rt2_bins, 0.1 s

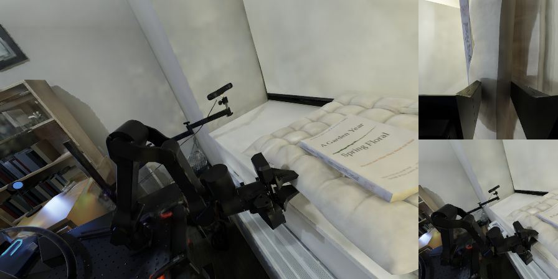R 473 -94 87, 99 -13 -1, -1 1 -100, 30. Camera 322 -384 411, -1 91 -42, 91 -17 -38

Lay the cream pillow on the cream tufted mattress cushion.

0 128 128 129 128 128 128 255
